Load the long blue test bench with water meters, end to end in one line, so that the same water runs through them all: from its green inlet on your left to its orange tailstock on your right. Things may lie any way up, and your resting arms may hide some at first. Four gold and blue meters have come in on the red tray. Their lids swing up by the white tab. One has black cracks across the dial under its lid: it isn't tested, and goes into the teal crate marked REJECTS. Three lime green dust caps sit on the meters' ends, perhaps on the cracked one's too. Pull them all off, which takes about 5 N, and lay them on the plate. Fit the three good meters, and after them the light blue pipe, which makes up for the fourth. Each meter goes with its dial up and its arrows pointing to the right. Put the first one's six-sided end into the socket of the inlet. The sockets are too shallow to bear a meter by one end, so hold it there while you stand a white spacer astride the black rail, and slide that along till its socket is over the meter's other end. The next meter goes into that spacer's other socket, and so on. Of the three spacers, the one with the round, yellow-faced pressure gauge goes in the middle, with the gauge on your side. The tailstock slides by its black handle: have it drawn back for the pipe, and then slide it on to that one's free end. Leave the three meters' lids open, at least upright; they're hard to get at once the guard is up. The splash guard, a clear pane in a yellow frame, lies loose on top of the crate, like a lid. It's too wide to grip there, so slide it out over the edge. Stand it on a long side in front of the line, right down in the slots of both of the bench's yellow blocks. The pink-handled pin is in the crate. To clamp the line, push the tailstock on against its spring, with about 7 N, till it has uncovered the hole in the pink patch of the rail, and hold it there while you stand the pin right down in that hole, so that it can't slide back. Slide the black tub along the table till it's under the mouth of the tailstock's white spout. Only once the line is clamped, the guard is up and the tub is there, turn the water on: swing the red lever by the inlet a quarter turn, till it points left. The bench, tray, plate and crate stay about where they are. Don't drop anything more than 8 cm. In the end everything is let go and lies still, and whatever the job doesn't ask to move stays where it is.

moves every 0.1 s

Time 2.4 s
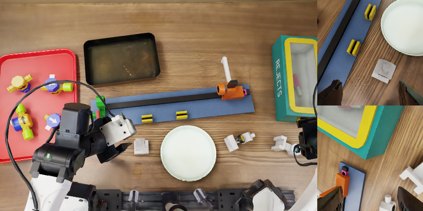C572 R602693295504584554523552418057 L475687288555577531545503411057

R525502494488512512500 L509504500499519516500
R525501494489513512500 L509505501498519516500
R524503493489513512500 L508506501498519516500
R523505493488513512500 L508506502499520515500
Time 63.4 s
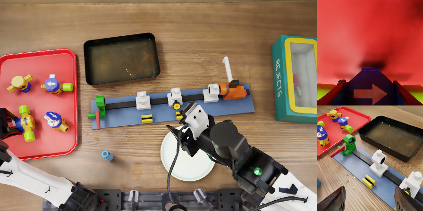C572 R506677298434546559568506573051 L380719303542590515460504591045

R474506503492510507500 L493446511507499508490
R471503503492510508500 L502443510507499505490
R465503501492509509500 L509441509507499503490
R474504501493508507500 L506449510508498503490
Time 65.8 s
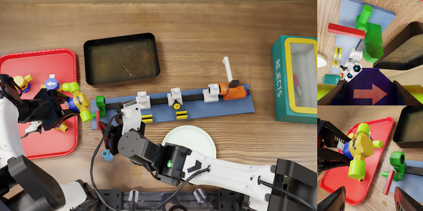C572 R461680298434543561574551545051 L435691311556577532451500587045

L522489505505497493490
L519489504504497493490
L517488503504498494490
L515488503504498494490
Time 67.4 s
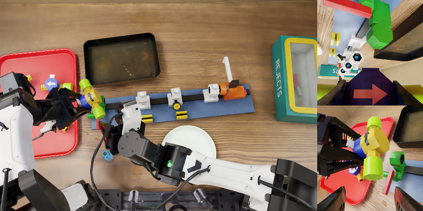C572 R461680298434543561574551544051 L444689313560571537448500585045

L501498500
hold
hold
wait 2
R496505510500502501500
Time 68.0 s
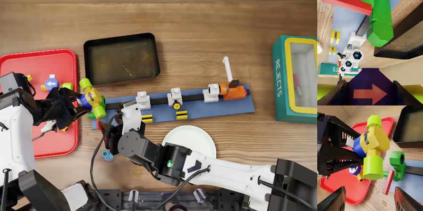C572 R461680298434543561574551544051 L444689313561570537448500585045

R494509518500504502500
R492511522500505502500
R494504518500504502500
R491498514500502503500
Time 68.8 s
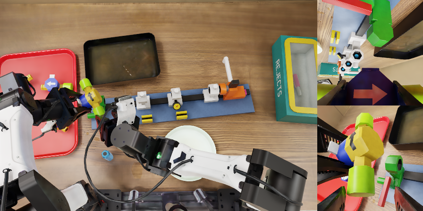C572 R457687305436544563576550542051 L444689313561570537448500585045

R488497505500500504500
R488498504500500503500
R488498504
R490496504
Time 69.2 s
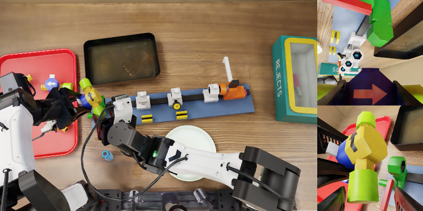C572 R455688306436544563576551542051 L444689313561570537448500585045

R493495503500500503500
R494494503500500503500
R495494503500500503500
R495494503500500503500
R495495502
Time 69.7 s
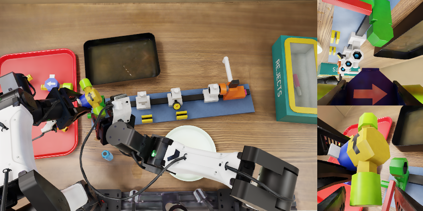C572 R454687306435543563575551542051 L444689313561570537448500585045

R496496502
R497498501
hold
hold
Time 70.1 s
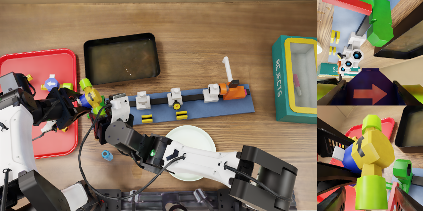C572 R453687306435542563574552542051 L444689313561570537448500585045

hold
hold
R500500500501500500467
R500500500501500500467
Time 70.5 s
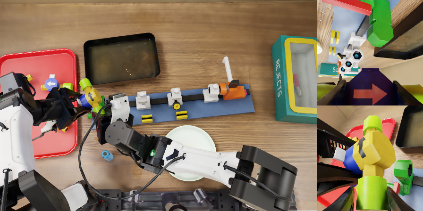C572 R453686306435542563574553542030 L444689313561570537448500585045

R501501500500500499485
R501500500500500500490
R500500499500500500490
R500500499500500500490
R507502492500500499490
R512504486
R516505483501500498490
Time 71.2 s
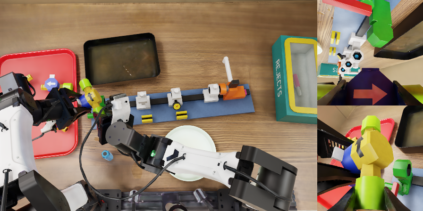C572 R454687305434542563574553542028 L444689313560571537448500585045

R518505480
R517505483
R516502487
R514498492
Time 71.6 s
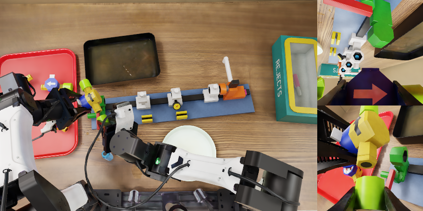C572 R456689301434544562575551543028 L444689313560571537448500585045

R512495492
R510494491500503501490
R510494489
R511495489500502501490
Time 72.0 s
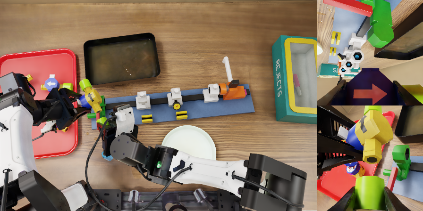C572 R456688298434543562574552543028 L444689313560571537448500585045

R511497492
R511499495
R510499497
R510499497
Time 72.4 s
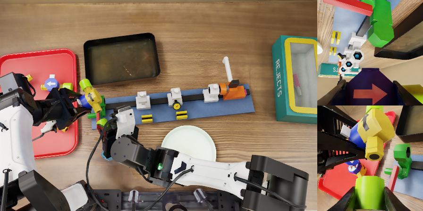C572 R457687297434542562574553543028 L444689313561570537448500585045

R510499497
R508499498
R505501499
R503502500
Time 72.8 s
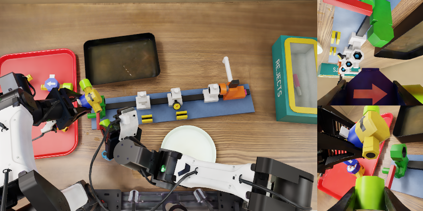C572 R459687297435542563574552542028 L444689313561570537448500585045

R501502500
hold
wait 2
R513508499500499495490 L500501500502503504490
R527515498500498490490 L501502499505505508490
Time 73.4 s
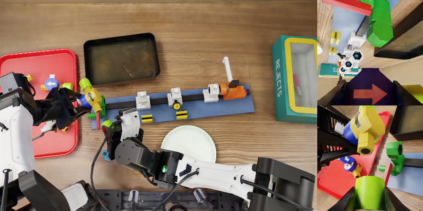C572 R462689296436545563576550541028 L444689313560570537448499586045

R535519499501497487490 L501502497507507512490
R526513500501497490490 L501503495505506511490
R527513500502497490490 L501503494505507512490
R530516497501496489490 L501504495506507513490
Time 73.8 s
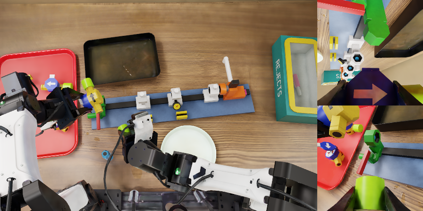C572 R473694294442552562581540542028 L445688313556573539454488588045

R536518495501495487490 L502504495508508514490
R527513497502496490490 L500503495506507512490
R527513497502495490490 L500504495506507513490
R530516496502495488490 L501504495507508514490
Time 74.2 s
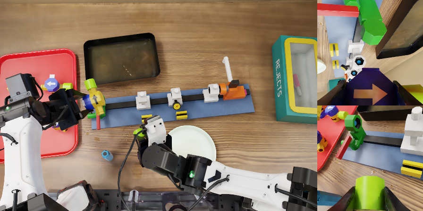C572 R484699292447558561584530545028 L446688313551575542462476589045

R536520495501496486490 L501504495508508515490
R525513497501496490490 L499504495505506512490
R526513498502497490490 L499504495505506512490
R530514498502497489490 L500505496506507514490
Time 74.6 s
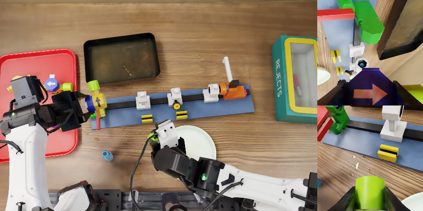C572 R493703290451563560586521547028 L447688312548576544470467589045

R538518497503498486490 L501503496508508515490
R528513500503498489490 L499503496506506513490
R528514500503498489490 L498504496506506514490
R531518500503498488490 L499504497508507515490
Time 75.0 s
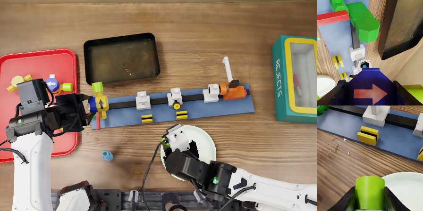C572 R505709288458568560586509549028 L449687311542577548482455587045

R534520498502498487490 L499504496508508516490
R527526500502498489490 L499503496510509518490
R519532501502498491490 L500504496511510520490
R508533500501498495490 L500503496513511522490
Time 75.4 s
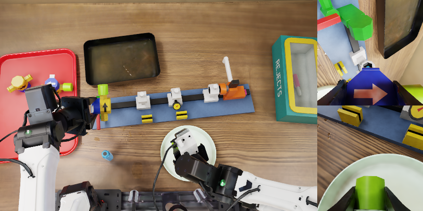C572 R512717287462570561586502551028 L451687310537575554498442582045

R502533497501498497490 L499503496513511523490
R501521498 L498503496513511524490
R504514499500499496490 L498504496513510524490
R502506500 L498503497513510524490
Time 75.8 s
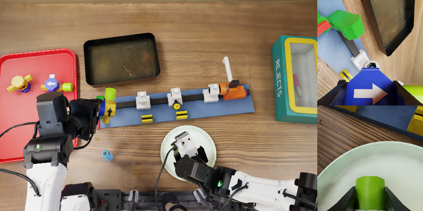C572 R513723286462570561586501552028 L454686309531572562520431570045

R500504501 L497503498513509524490
R500504501 L496503498514509524490
R500504501 L496503498514509525490
R500502501 L495503498514509525490
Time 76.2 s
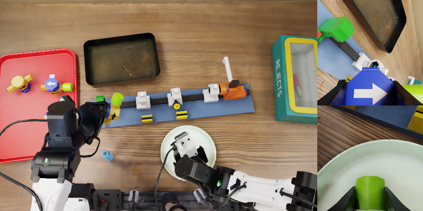C572 R513724286463571561586500552028 L457686308527567569542427554045

L495503499513508525490
L495503499514508525490
L496502499514508525490
L495501499514508525490
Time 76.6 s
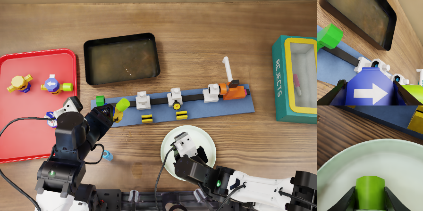C572 R513724286464571561585499552028 L460685307525559577562429535045

L495501500515507525490
L495501500514506523490
L496501499512505520490
L496500500510505517490
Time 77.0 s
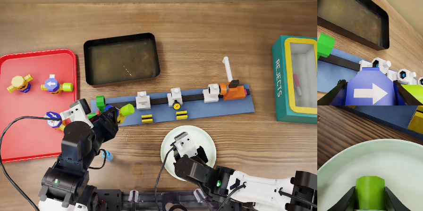C572 R513724286464571561585499552028 L462685306525552582576437517045

L494499501508502513490
L493500502505500510490
L492500502503498508490
L492500503502497506490
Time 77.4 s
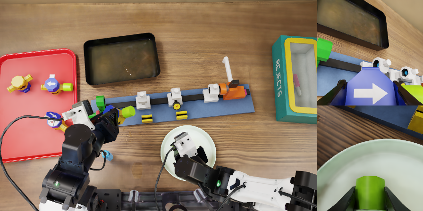C572 R513724286464571561585499552028 L462685305525550583580441512045

L492500503502497505490
L492500503502496505490
L494500502502497504490
L495501501501498503490
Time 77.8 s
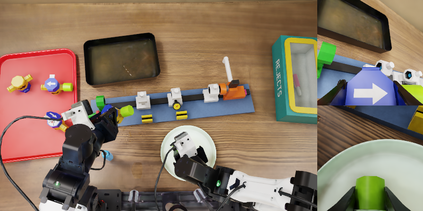C572 R513724286464571561585499552028 L461685306522550584582443513045

L497500501
hold
hold
hold
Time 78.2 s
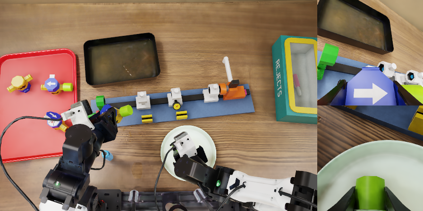C572 R513724286463571561585499552028 L460685306520550584582445513045

R500500500500500500514
R500500500500500500514
R500500499500500500510
hold
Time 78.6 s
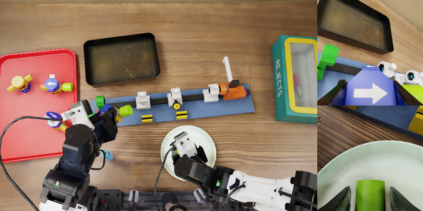C572 R513724286463571561585499552040 L460685306520550584582445513045

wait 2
R496480494500500504500
R492459488501500507500
R490446485501496510500
R492447486501494511500
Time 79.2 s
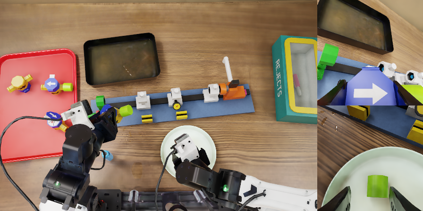C572 R512712283460570560583501555040 L460685306520550584582445513045

R490457501502488509510
R482464515503483509510
R477474519503476504505
R474482513502470500500
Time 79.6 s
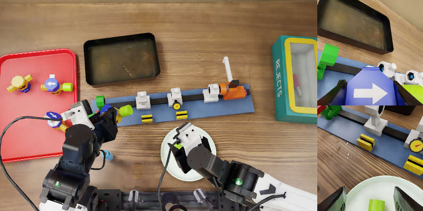C572 R509700290448563558578507563049 L460685306520550584582445513045

R471483508502465500500
R469480506503464502500
R469478503502463503500
R470478501502463504500
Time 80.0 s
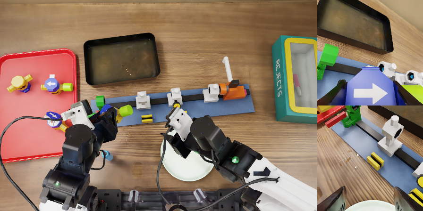C572 R502694297435562544559505581049 L460685306520550584582445513045

R471477502502463505500
R471476502502464506500
R471473503502464507500
R471472503503465508500
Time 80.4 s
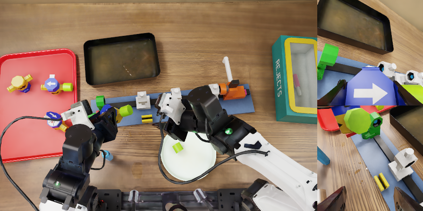C572 R494688303423560523533506594049 L460685306520550584582445513045

R472471504503466509500
R473471504503466510500
R479478501503472509500
R485485498503477508500
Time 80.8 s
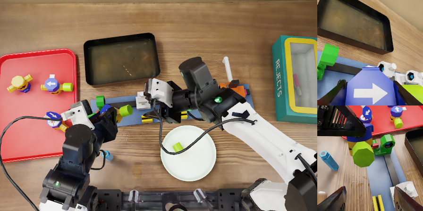C572 R487681308417556503507505600049 L460685306520550584582445513045

R490492495501482506500
R492495497501484505500
R493496499500486505500
R495496498500489505500
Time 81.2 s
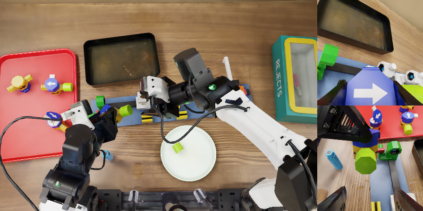C572 R485680309417555493494504600049 L460685306520550584582445513045

R496495497500492505500
R498496495499494504500
R499497495498495503500
R499498495497496503500
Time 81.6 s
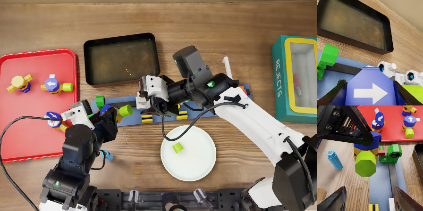C572 R484680309417554491491502600049 L460685306520550584582445513045

R499498495497497503500
R499498496498497502500
R500499497
hold
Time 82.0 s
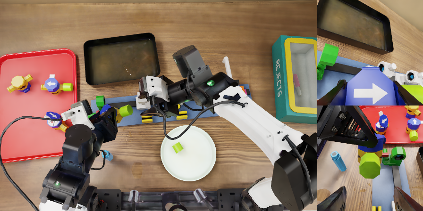C572 R484679308416552488488504599049 L460685306520550584582445513045

hold
hold
hold
hold
R492510495498501499500
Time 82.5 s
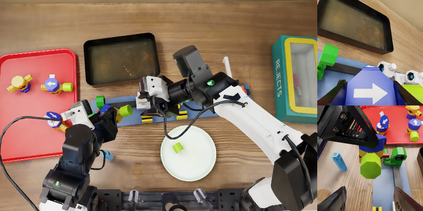C572 R484679308415552488487503599049 L460685306520550584582445513045

R485518491497502498500
R483526487494503497500
R489530484491503495500
R491528488492504494500
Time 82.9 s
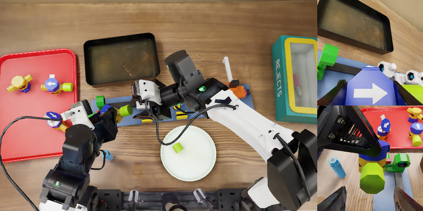C572 R478682306414550487487503599049 L460685306520550584582445513045

R491523491494504495500
R490521491495503496500
R495520492495503496500
R493513497496502497500
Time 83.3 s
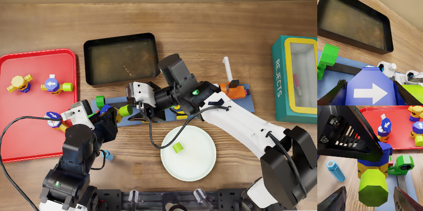C572 R475684306414550487488505599049 L460685306520550584582445513045

R489506501498502499500
R490503501
R492499501
R495498500
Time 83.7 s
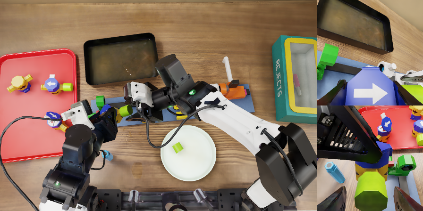C572 R473686306415550487489507599050 L460685306520550584582445513045

R496500500
R496500500
R497500500
R498501500
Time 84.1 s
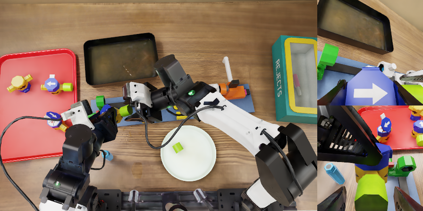C572 R473685306415550487489507599050 L460685306520550584582445513045

hold
hold
hold
R500500499500500500468
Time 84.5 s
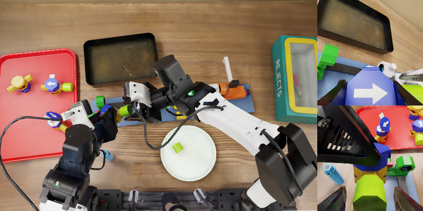C572 R472686306415551488490507599041 L460685306520550584582445513045

R500500499500499500468
R500500499500499500484
R500500500501499500491
R500500500500500500491
R500500500500500500491
R509491501501500501490
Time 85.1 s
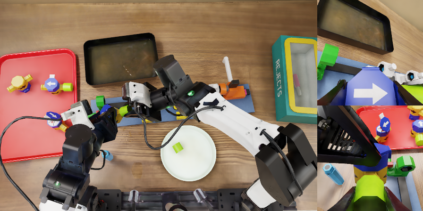C572 R472686306415551488490507599028 L460685306520550584582445513045

R517483503501500502490
R519471506504499504490
R517460511507499507490 L498500500
R514468510507499506490 L497500501
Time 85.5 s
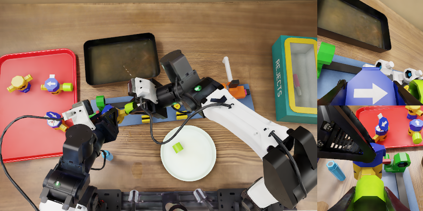C572 R477681308415551488491507599028 L461685306522550584582444511045

R512479503505499504490 L497500500
R511491497502499502490 L498500500
R511494497501499501490
R512496496
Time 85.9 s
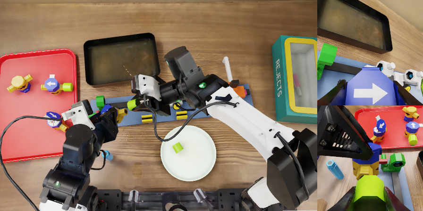C572 R479680309415551489491506599028 L461685306521550584582444512045

R512497496500499501490
R512498495499499501490
R512499494
R509498494
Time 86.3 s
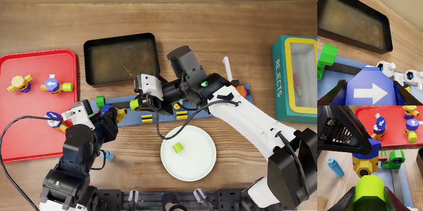C572 R480680309415551489491506599028 L461685306521550584582444512045

R508498493
R508498493
R508498493
R508497493
R508497493
